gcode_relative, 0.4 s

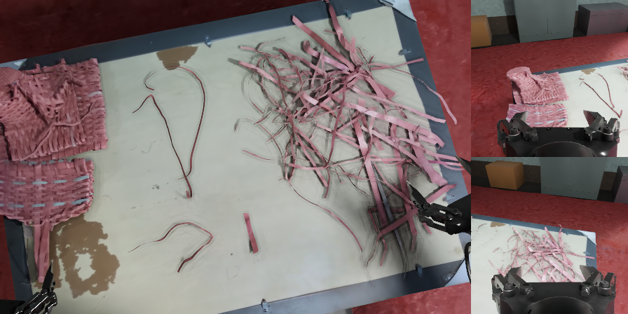R 306 -330 241, 79 21 -57, 26 -97 1, 88. L 297 324 239, 79 -21 -57, -25 -97 2, 88. Camera 133 24 1358, 23 -5 -97, -20 -98 0

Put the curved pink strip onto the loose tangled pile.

T1 G91 G1 X21.9 Y38.6 Z-17.5 A0.4 B5.2 C-3.5 S73.6
